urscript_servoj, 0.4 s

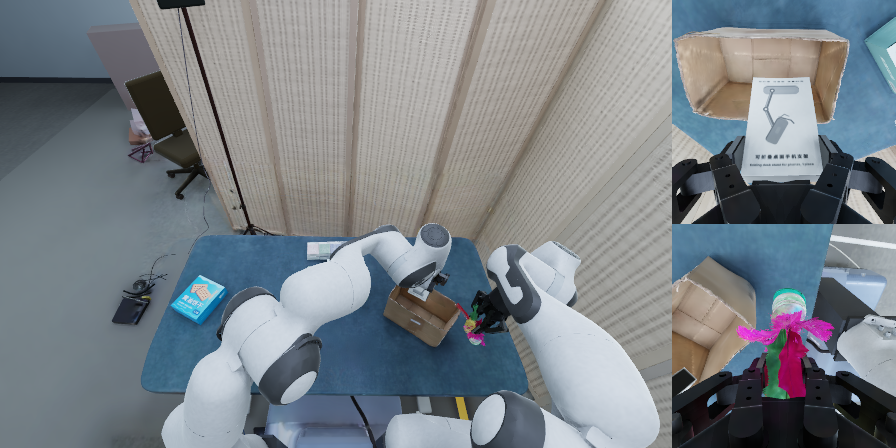R joints -8 -21 -30 -138 2 99 7, 293 -440 285, -15 37 -91, -99 -8 13, 28. L joints -40 24 -14 -94 13 135 111, 463 -329 282, 23 -21 -95, 59 81 -4, 65. Camera -53 -2 1121, 67 -3 -74, -2 -100 1
servoj([-0.1372, -0.3718, -0.5257, -2.4043, 0.0406, 1.7296, 0.1174]) # right
rq_move(172) # right
servoj([-0.6964, 0.4159, -0.2522, -1.6402, 0.2197, 2.3502, 1.9445]) # left
rq_move(61) # left

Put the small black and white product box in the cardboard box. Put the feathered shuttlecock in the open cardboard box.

servoj([-0.7129, 0.4422, -0.2450, -1.5942, 0.2595, 2.3458, 1.9600]) # left
rq_move(181) # left
